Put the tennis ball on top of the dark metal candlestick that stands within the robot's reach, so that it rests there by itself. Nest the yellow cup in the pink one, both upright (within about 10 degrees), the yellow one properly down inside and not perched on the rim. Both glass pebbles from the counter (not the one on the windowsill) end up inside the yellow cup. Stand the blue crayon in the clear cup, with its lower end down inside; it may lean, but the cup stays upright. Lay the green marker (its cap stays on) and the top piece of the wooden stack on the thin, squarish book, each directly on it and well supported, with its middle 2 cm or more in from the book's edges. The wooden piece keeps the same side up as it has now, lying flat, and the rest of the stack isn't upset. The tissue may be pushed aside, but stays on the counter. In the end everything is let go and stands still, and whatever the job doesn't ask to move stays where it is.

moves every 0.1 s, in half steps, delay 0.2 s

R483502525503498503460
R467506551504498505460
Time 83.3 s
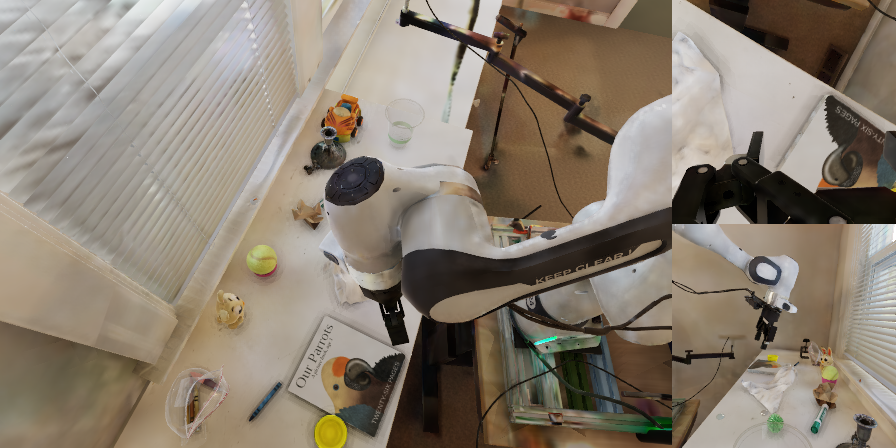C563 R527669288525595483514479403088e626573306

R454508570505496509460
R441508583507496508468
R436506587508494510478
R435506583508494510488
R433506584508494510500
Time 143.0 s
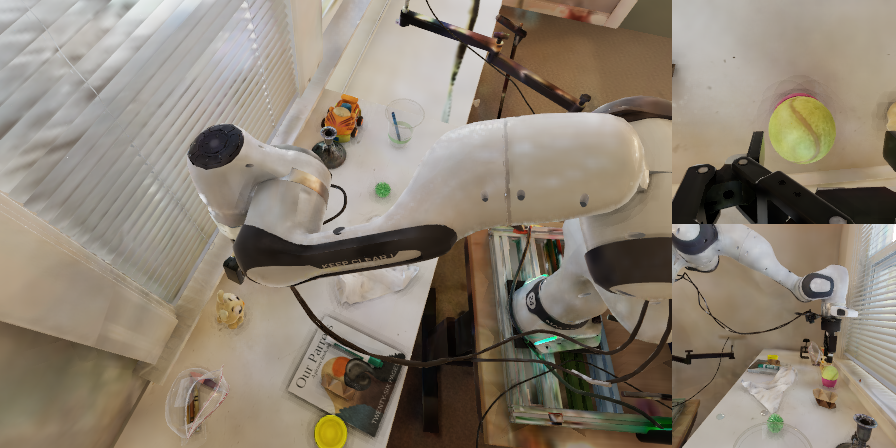C563 R463677318499600500457500410088e581587301

R490506520499496496500
R493502517
R496500514
R498498513
R499498511499496496500
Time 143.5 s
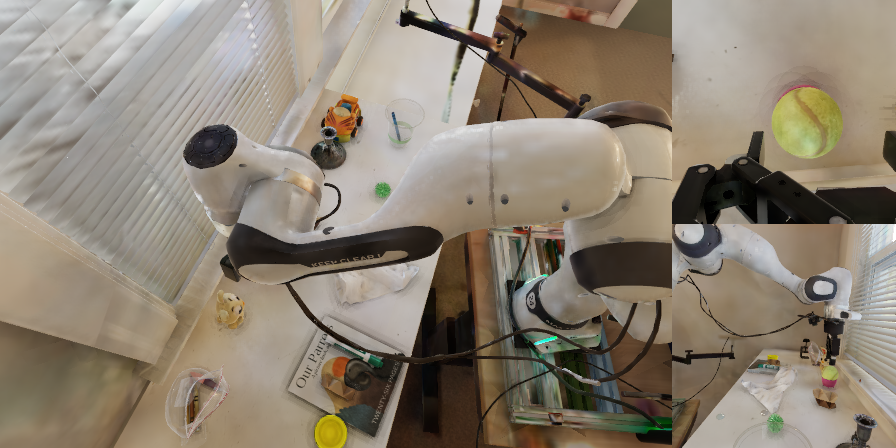C563 R461679320499600500457500410088e579589301

R499496511499496496500
R499498511
R500498506
R499500503
hold
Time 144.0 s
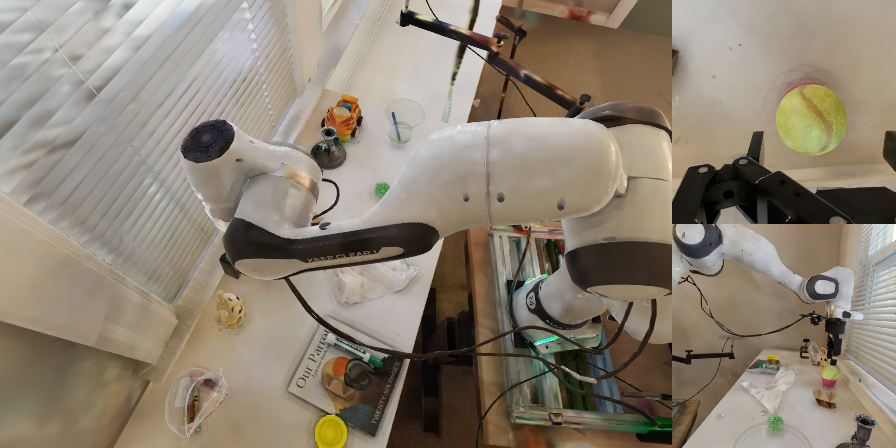C563 R461678321501600500458500409088e578590301

hold
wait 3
R504518499
R504532499
R504544501
R504546501
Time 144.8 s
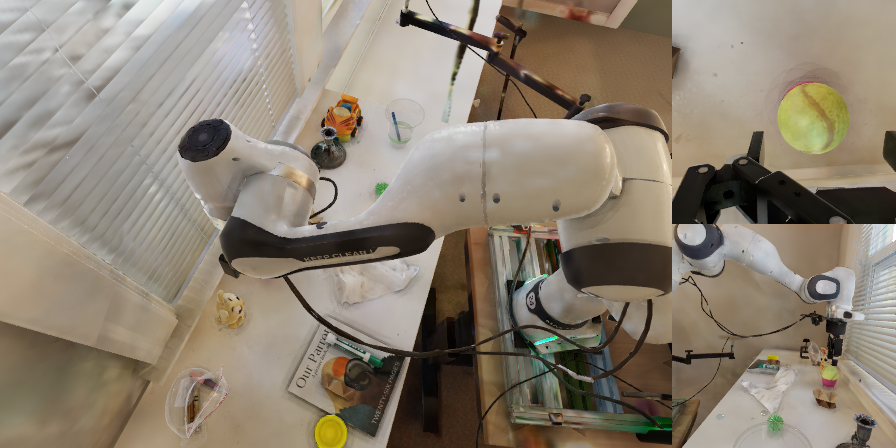C563 R461679321501600500459500409088e577590301

R501542502
R501534502
R501528502
R501526502
R501526502
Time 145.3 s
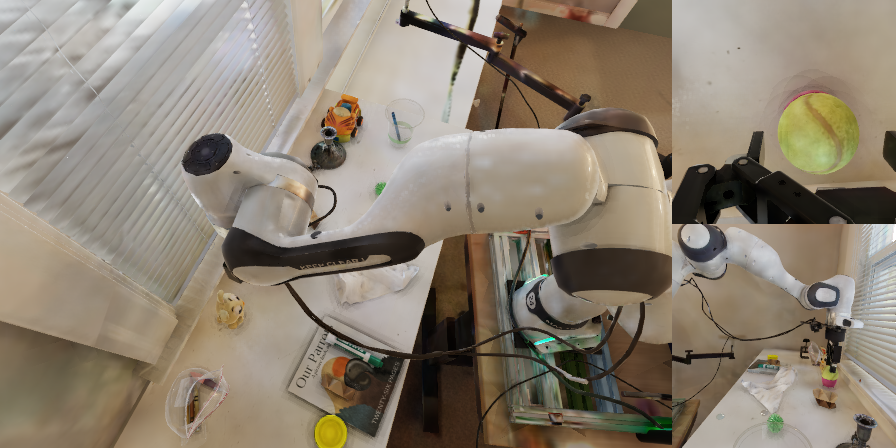C563 R462686321503600500459501409088e575592300

R501526502
R501520502
R501514502
R501510502
R501506502
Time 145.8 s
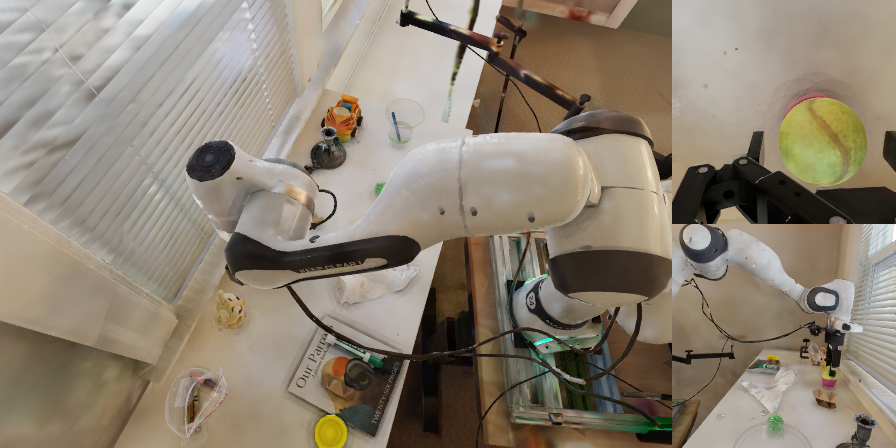C563 R462689321503600500459501409088e574592300

R504504501
R506500500
R506496498
R506494498
R506492498
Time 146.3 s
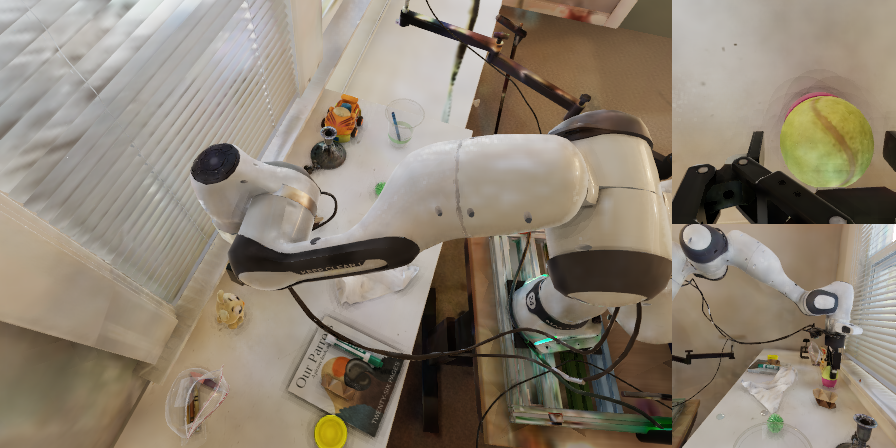C563 R461691322501600500459501409088e574592300

R504494499
hold
hold
hold
hold
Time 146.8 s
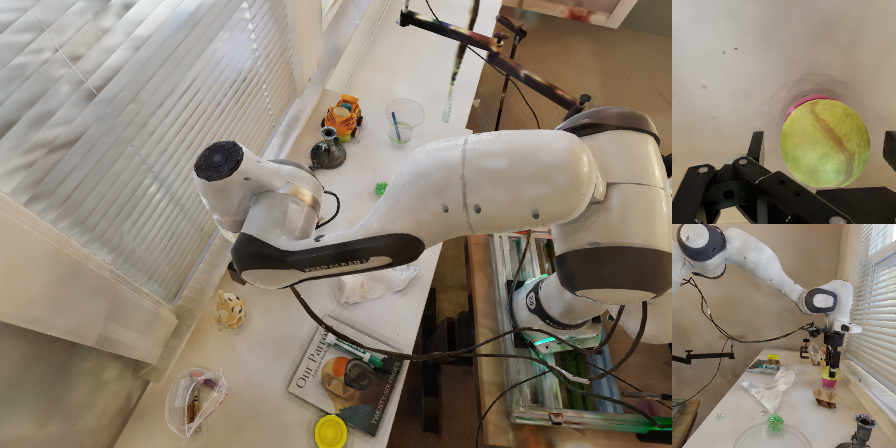C563 R462689321501600499459500409088e576591301

hold
R498502501502500499460
R498502501502500499460
R496502501502500499460
R497502503502500499460
R497502503502500499460
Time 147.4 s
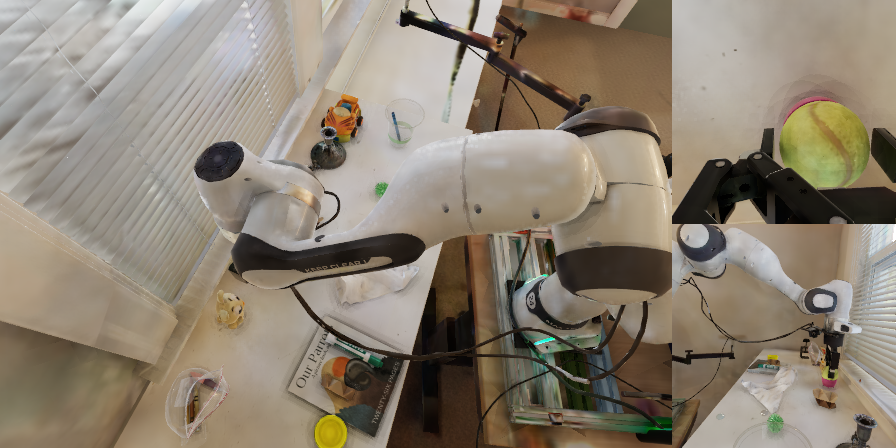C563 R462690321501600499459500409064e576591301

R497502503502500499460
R497502503502500499460
R497502503502500499460
R497502503
R497502503
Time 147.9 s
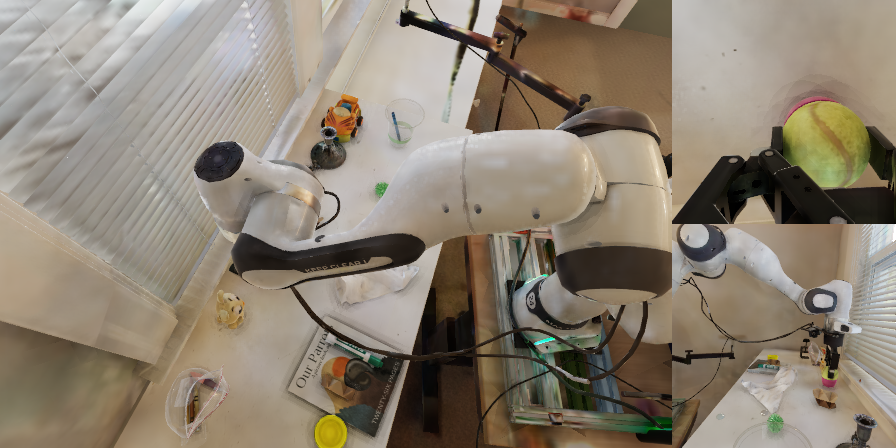C563 R462690321501600499459500409062e576591301

R497502503
R497502503
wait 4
R501472504
R502442506
R516428528
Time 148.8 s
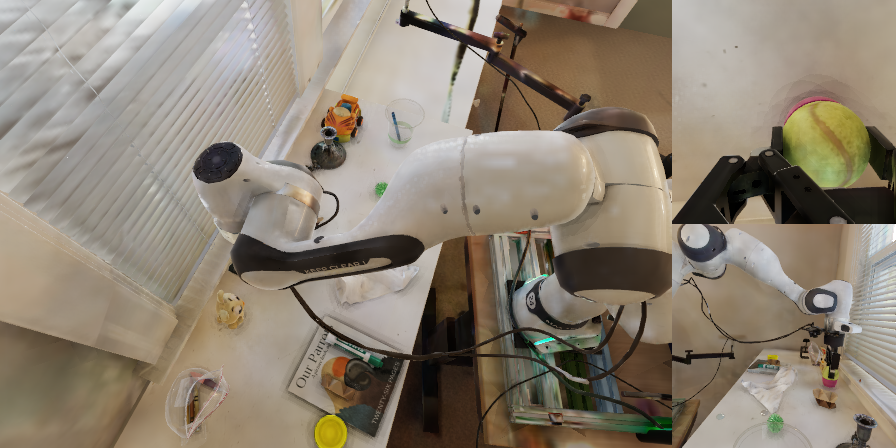C563 R462690321501600500459500409062e576591301

R529422549
R544430568
R553438577
R558444578
R551458552496496499490
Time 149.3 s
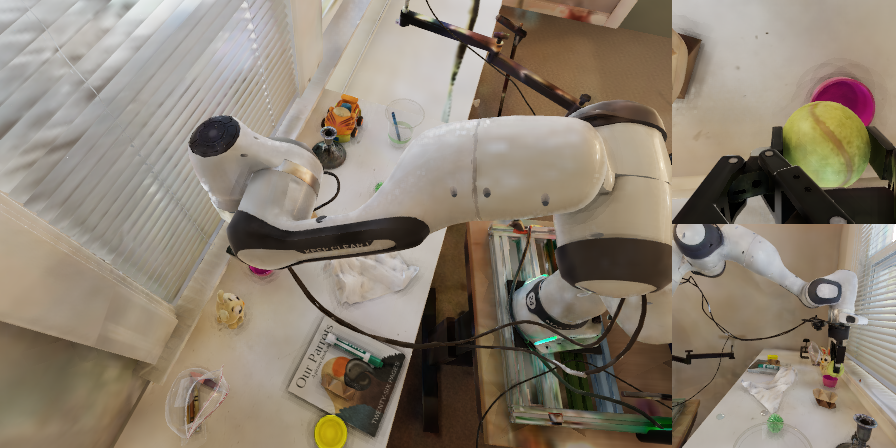C563 R463680331500600502458502409062e577590303

R555462549496496499490
R559466550496496499490
R564466559493496498490
R557470544493496498490
R559470550494496500490
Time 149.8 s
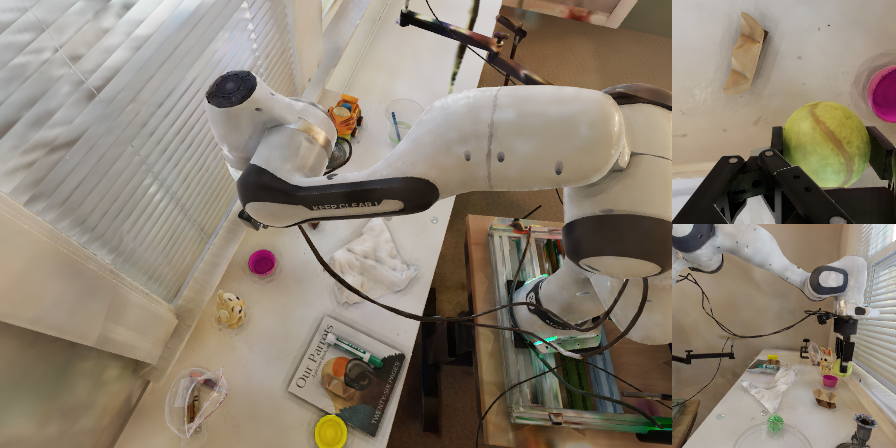C563 R468676344500600503458503409062e580588307

R560470552494496500490
R563468561494496500490
R555472545494496500490
R556472547494496500490
R556472549494496500490
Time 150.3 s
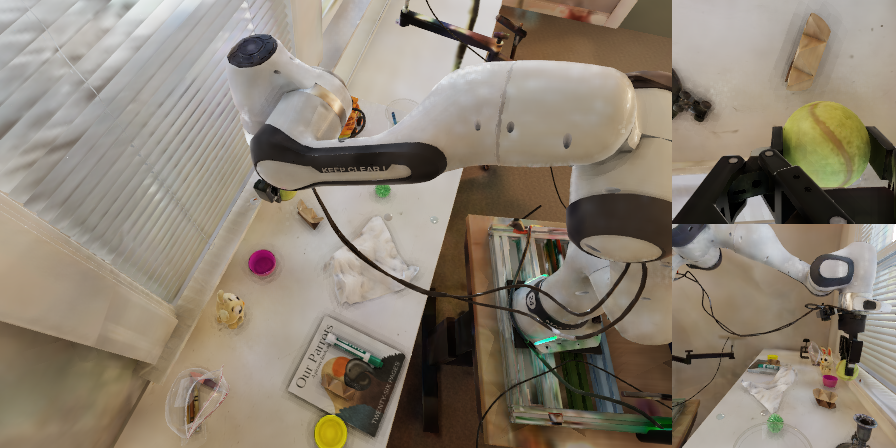C563 R474672358501600503458503409062e583586310

R561472557494496500490
R553476544494496500490
R554476547494496500490
R555474549494496500490
R556474559494496500490
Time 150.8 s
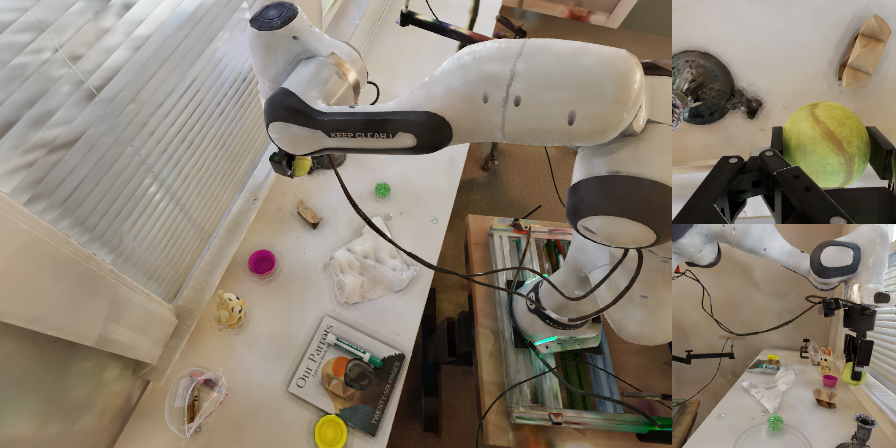C563 R481670372501600502458503409062e585585314

R547474545494496502490
R546474548494498502490
R544474550494498502490
R548476560494496502490
R541478545494496502490
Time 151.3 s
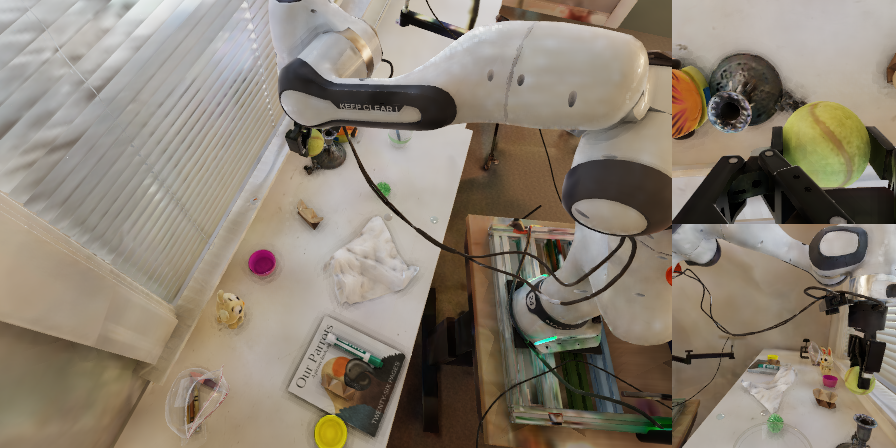C563 R487668384502600503458503409062e586585317

R536484543492496503490
R529490537492496503490
R526492533492498503490
R522494533492498503490
R513494519492498503490
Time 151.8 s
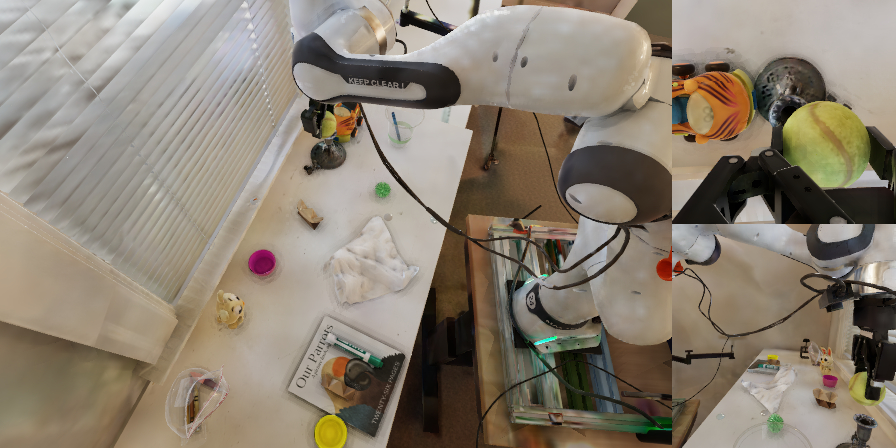C563 R494667395502600503458503409062e587585320

R506502504492498503490
R501510496494498502490
R499512492494498502490
R499514492494498502490
R497514492495498504490
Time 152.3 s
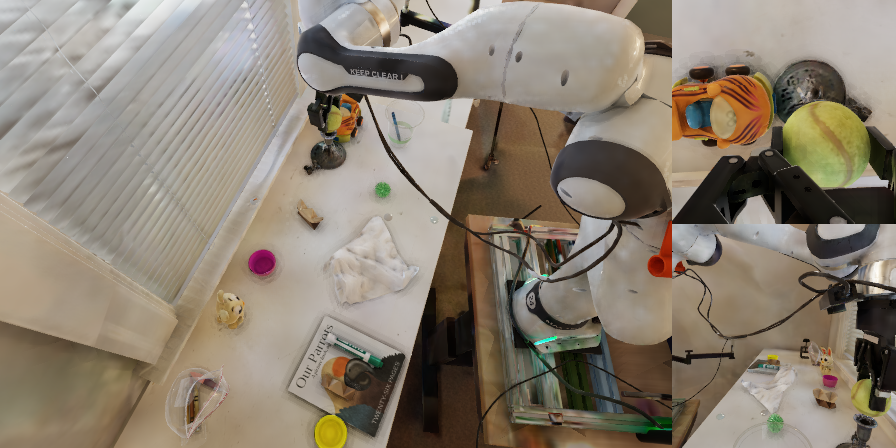C563 R497669400502600502458503409062e586586321

R497514492494498506490
R498514494494498506490
R498510494494498506490
R500504494496498506490
R497500492496498508490
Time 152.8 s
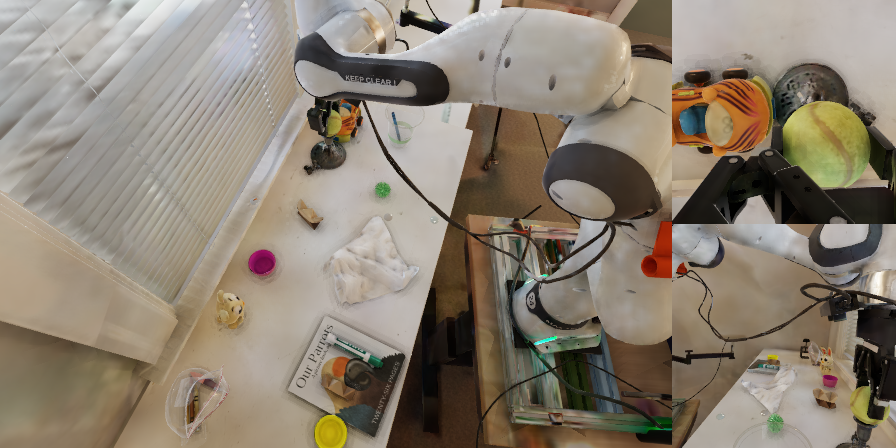C563 R497673400504600502458503409062e585587321

R497496492496498508490
R497496492496498508490
R499496492496498508490
R501496491496498506490
R504496492496498506490
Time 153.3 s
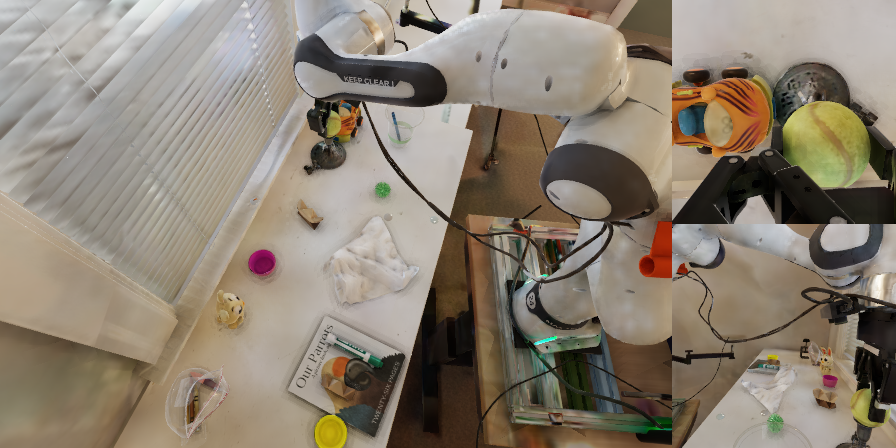C563 R497673400503600502458503409062e584587322

R506496492
R506496494
R504496494
R501496496
hold
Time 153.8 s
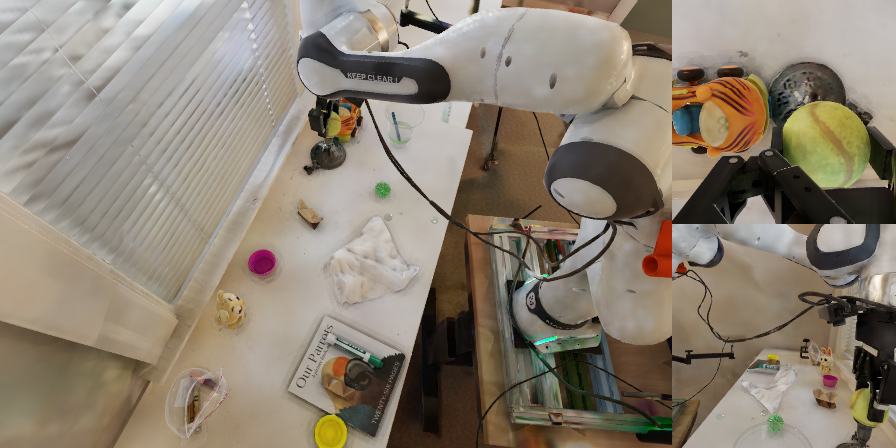C563 R497673399501600500459500409062e585586322

hold
hold
hold
hold
hold
hold
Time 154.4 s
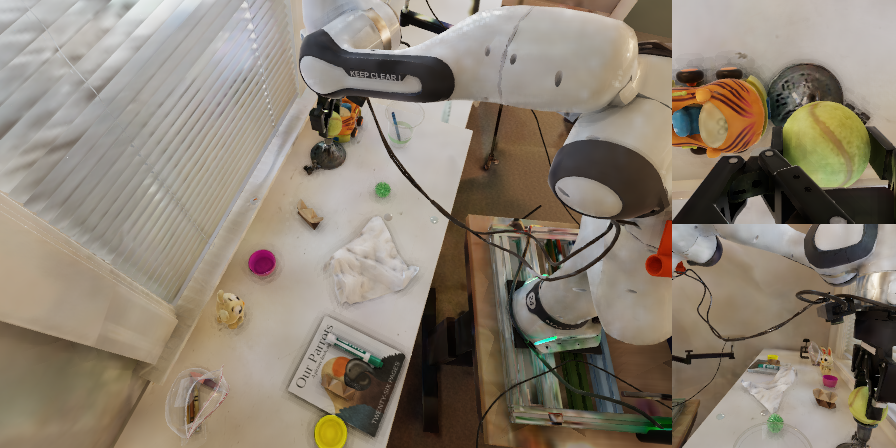C563 R497672399500600499459499409062e586586321

R499500503502500499518
R501500502502500499518
R501500502501500497518
R501500502501502497511
hold
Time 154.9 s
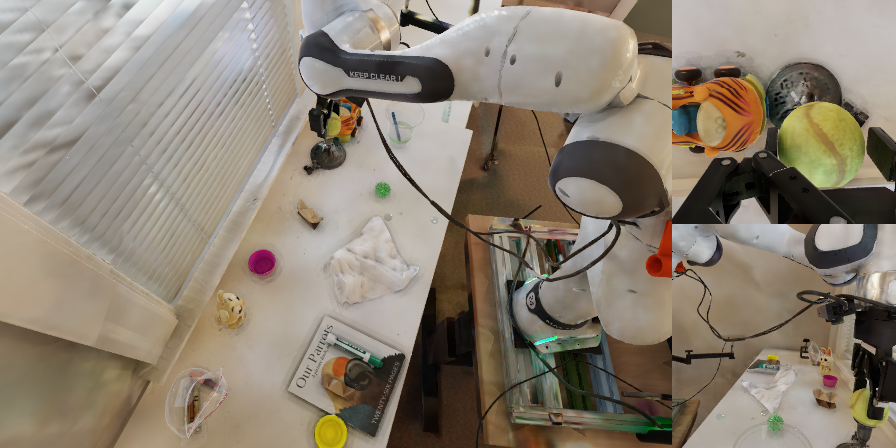C563 R497672399500600499459500409078e586586321

hold
hold
hold
hold
hold
hold
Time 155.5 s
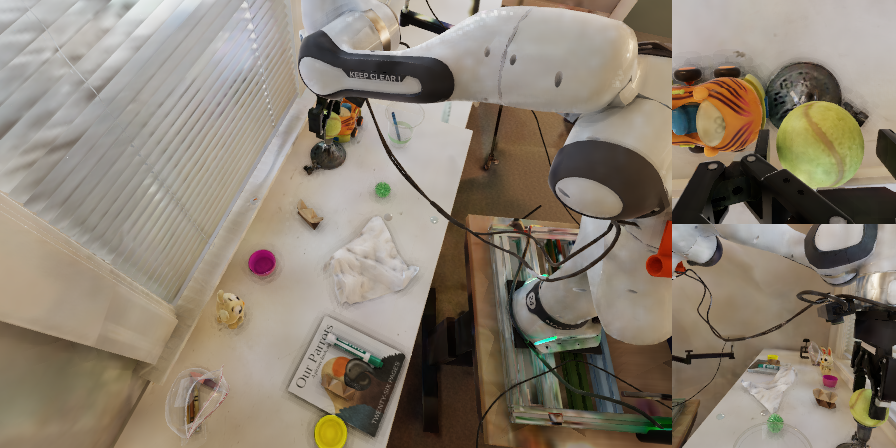C563 R497672399500600500459500409080e586586321

hold
hold
R501456502500498500500
R501412502
R506406494500490500500
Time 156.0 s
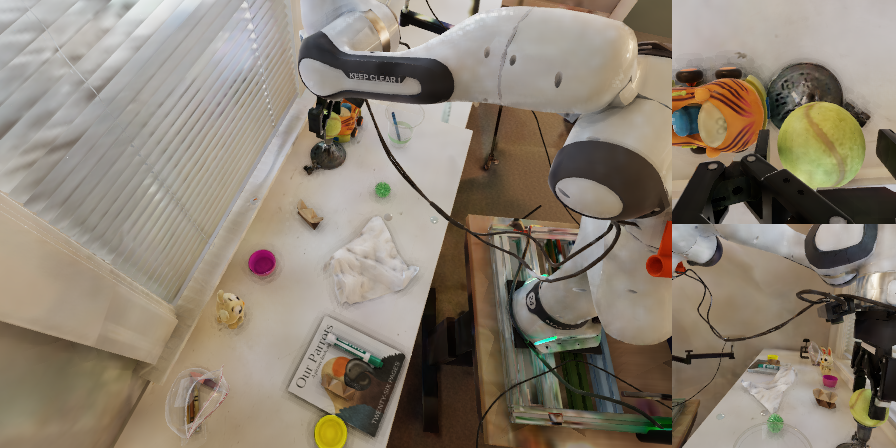C563 R497672399501600500459501409080e586586321

R513418483498484501500
R531450460498474501500
R544476443496464501500
R554500423496456501500
R564514409494450502500
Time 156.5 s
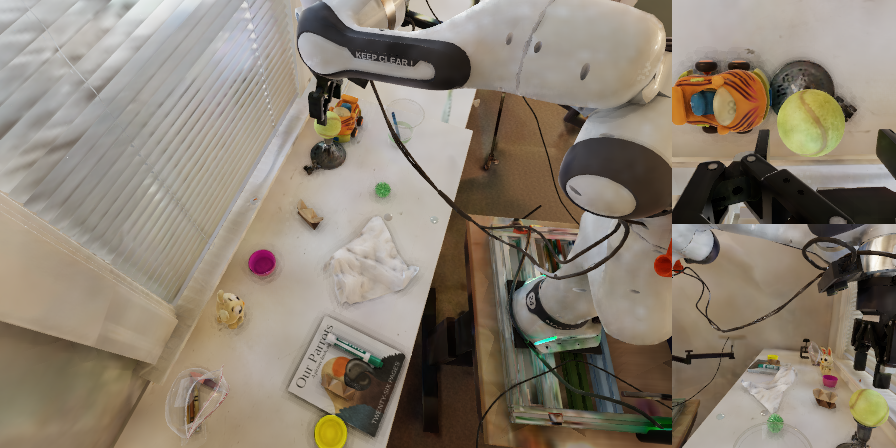C563 R498659397502600502467503406080e590584320

R555516418496456506500
R555524418496454508500
R556528416496452508500
R549528427496458508500
R552532421497456509500
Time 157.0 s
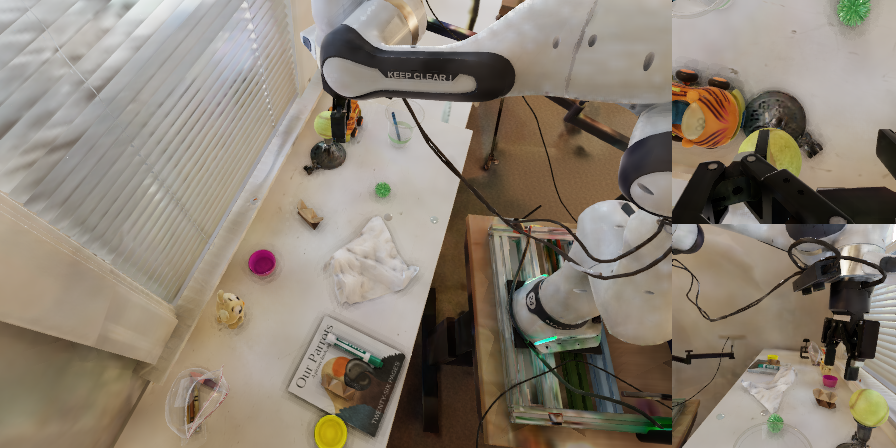C563 R506661386505600501489502401080e600579317

R553534419497452509500
R548530429497458509500
R550534424497456509500
R552538421497454509500
R544534430496460508500
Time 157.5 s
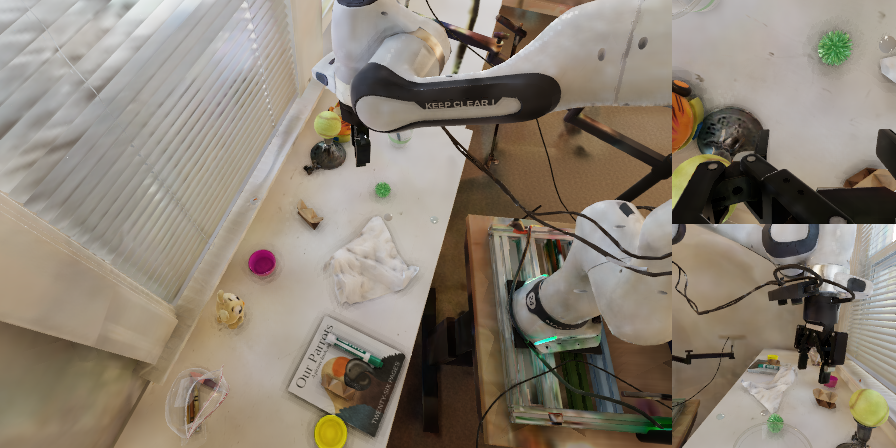C563 R515668375505600501515501401080e613575316

R545540428496456508500
R547544425497452509500
R542540435497458509500
R540542436497460509500
R536540444497462509500
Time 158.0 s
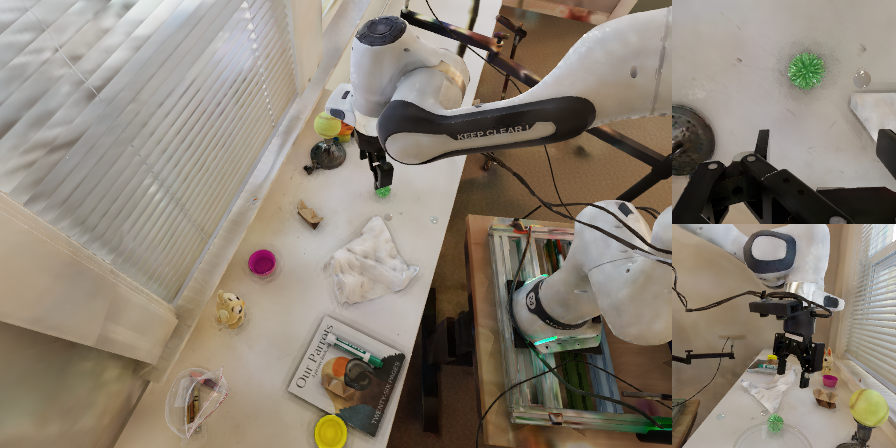C563 R522676364505600501538499408080e622574315

R531538447497464509500
R528534452499468509500
R519522462499476509500
R515518470498478507500
R510518473496480508500
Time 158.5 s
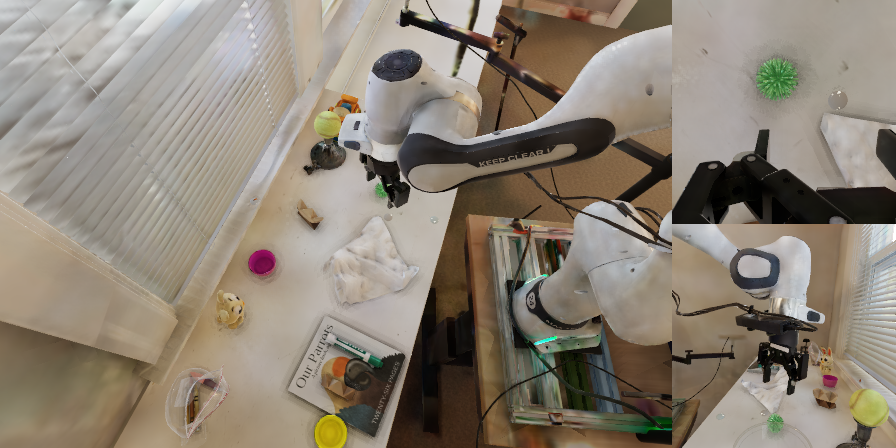C563 R527682358504600501553499415080e627574315

R509518478496482508500
R508520478498482507500
R508520478498484507500
R508520478499484509500
R508518480499484509500
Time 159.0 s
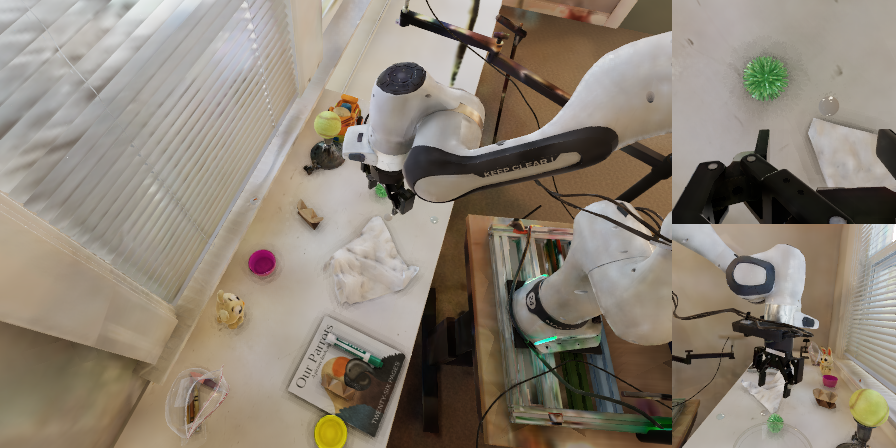C563 R528685356504600501559499419080e628574315

R507512483498486507500
R505506484496488508500
R504502486496492508500
R502500487496492508500
R502500487496494508500
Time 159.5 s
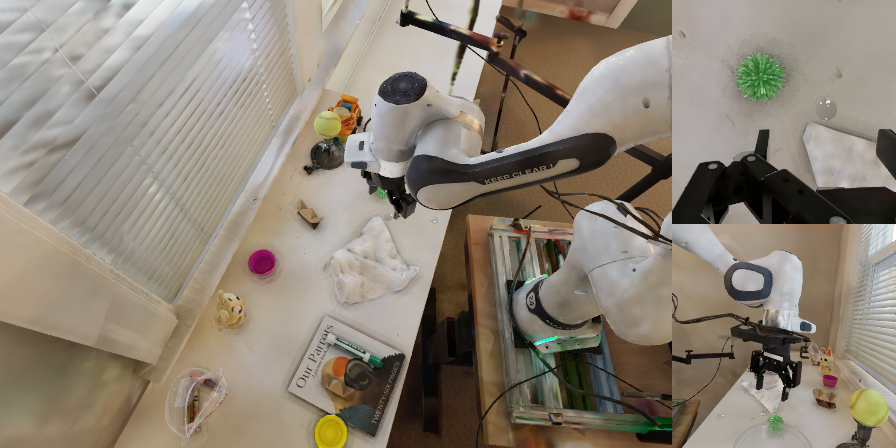C563 R529688355504600502563499422080e629574315

R502500487496494508500
R504500488496496508500
R503500489497496505500
R502500493
R501500496
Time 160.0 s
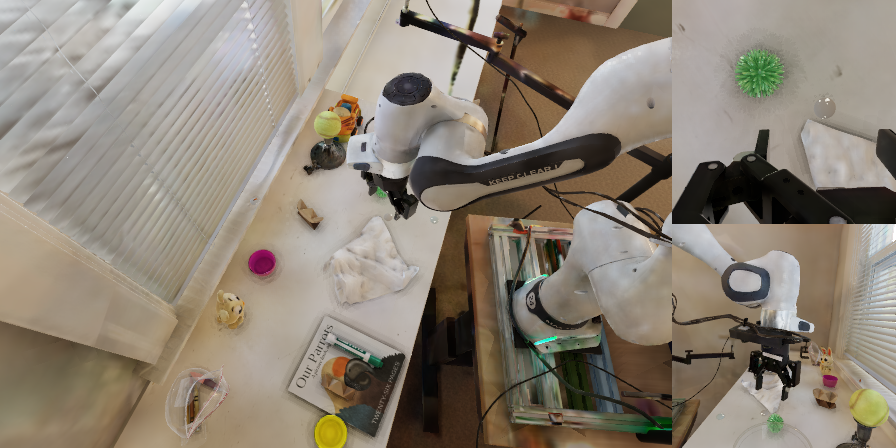C563 R529688354502600501565500424080e630574315

hold
hold
hold
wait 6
R503520503500502500460
R508534506500504500460
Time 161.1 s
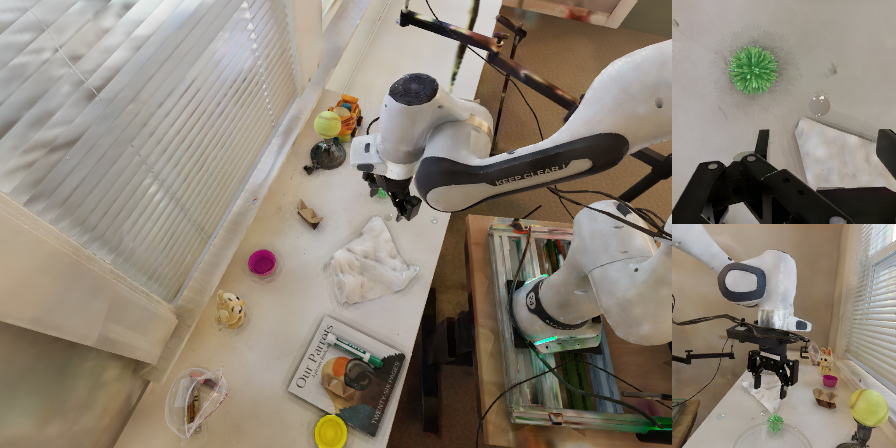C563 R530688353500600500566500425080e632574315

R513542506500504500460
R516544505499504498471
R514536504500504500481
R512530504502504499491
R509524503
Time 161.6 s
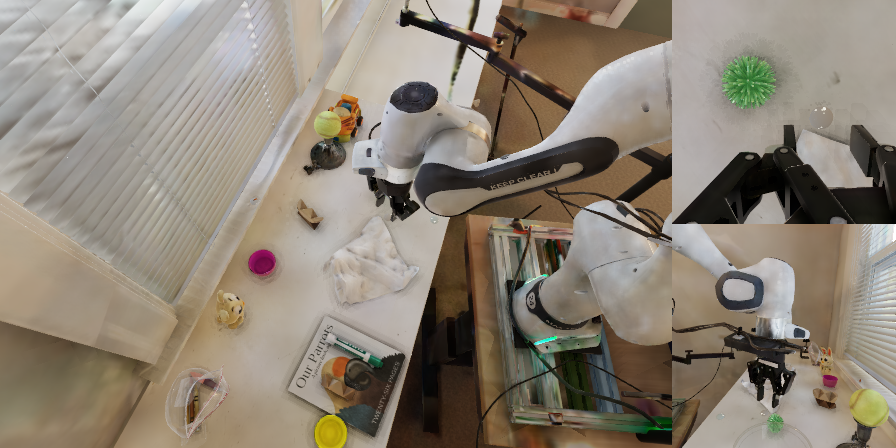C563 R531693354500600500564500423042e630574316

R510522505
R510522505
R513522506
R511516507
R508510506
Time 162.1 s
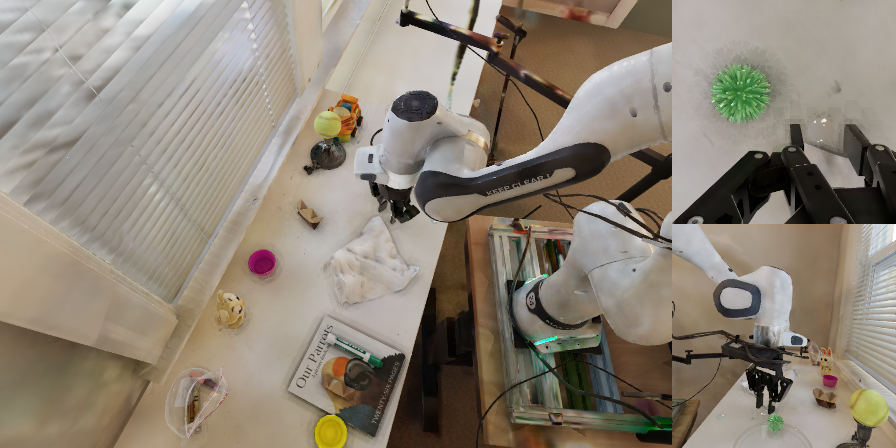C563 R532698354500600500564500423037e629574316

R506506506
R506504506
R506504506
R506504506
R506502504
R503502503
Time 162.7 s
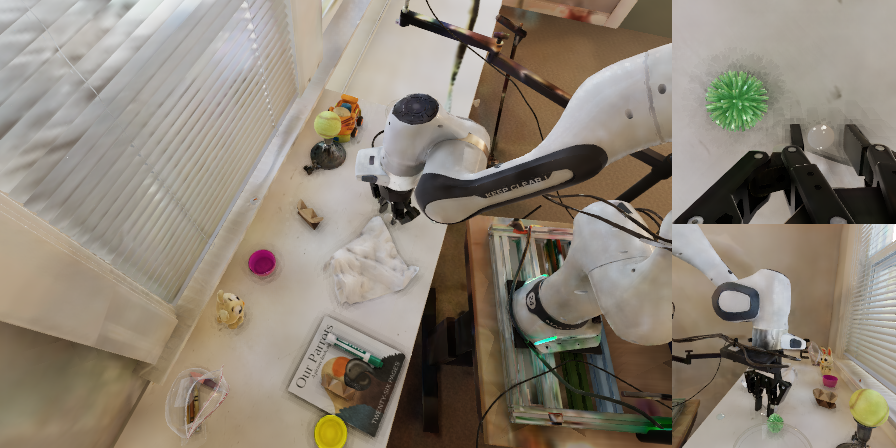C563 R533699354500600500563500423037e628574316

hold
hold
hold
R500498500500502500463
R500498500500502500463
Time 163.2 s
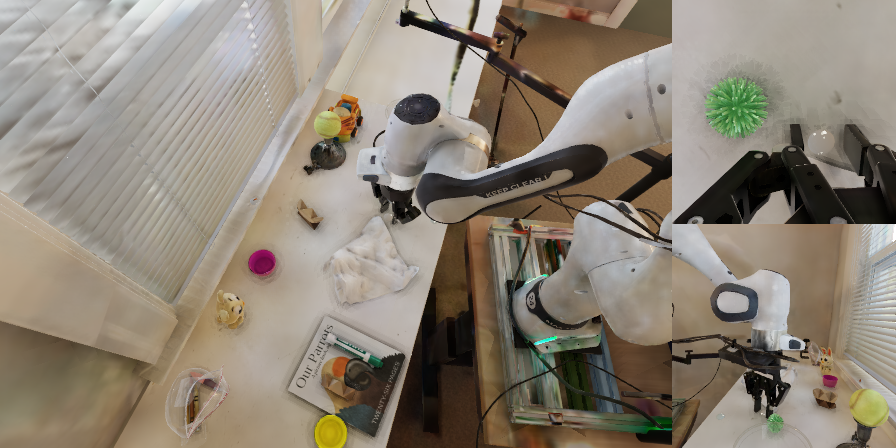C563 R533699354500600500563500422037e628574316

R500500500500502500466
R500500500500502500477
R500500500500502500481
R500500500500502500481
R497456492500500500481
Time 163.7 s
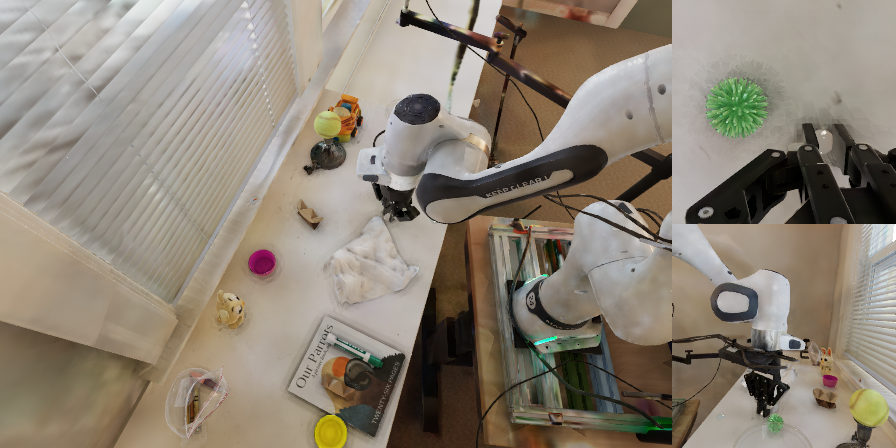C563 R533699354500600500563500422019e628574315

R494414483
R487386454
R482370428
R483390413
R485418406
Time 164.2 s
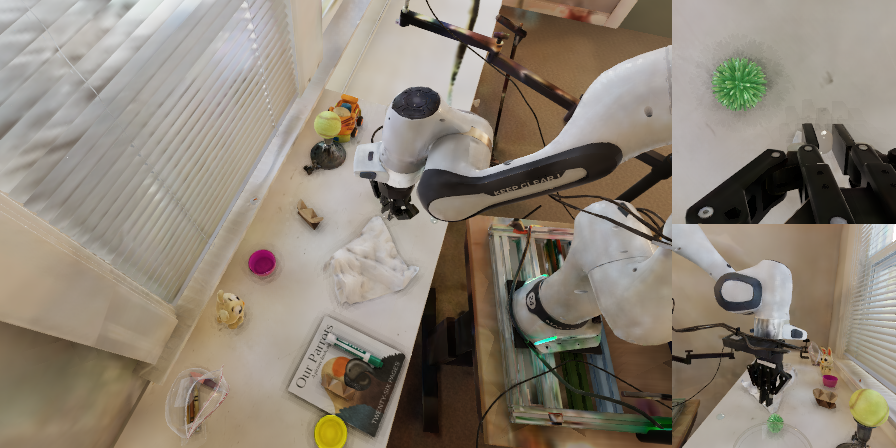C563 R531691351500600501563501422019e632574315

R485440404
R489462424
R486470420494500496490
R484472415494502496490
R480472403492502496490
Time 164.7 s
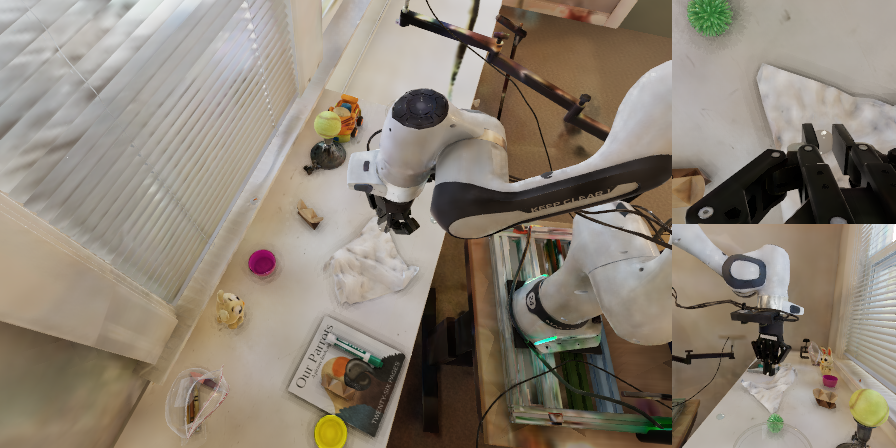C563 R527678336499600503563503422019e639575313

R483474417494500496490
R482478415494500496490
R481482413494500496490
R476484405494500496490
R481488418494500494490
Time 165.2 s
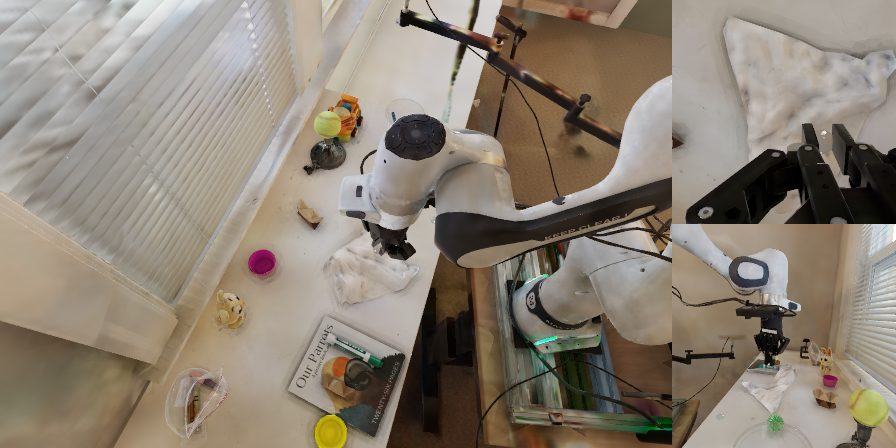C563 R523676322498600503563504422019e638575312

R478492417494500494490
R475494413494500494490
R472496404496500493490
R476494417496500493490
R474498416496500495490
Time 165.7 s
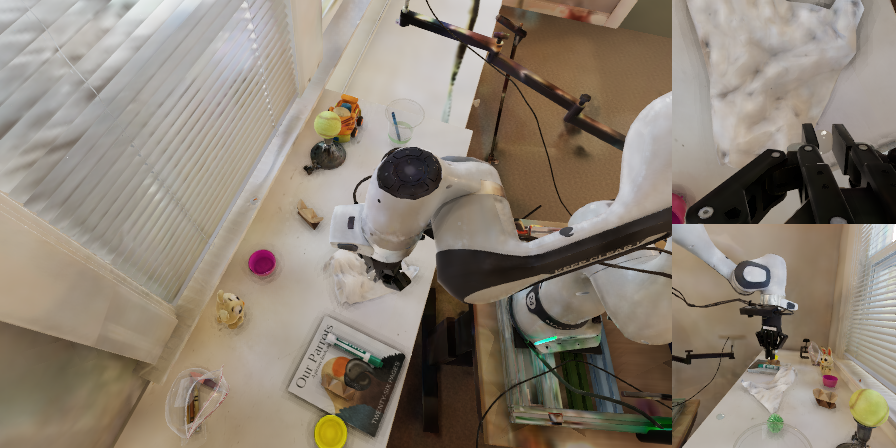C563 R519675306498600502563503422019e634574310

R473500412496502495490
R469500403494502496490
R472500417494500496490
R469502415494500496490
R466504412
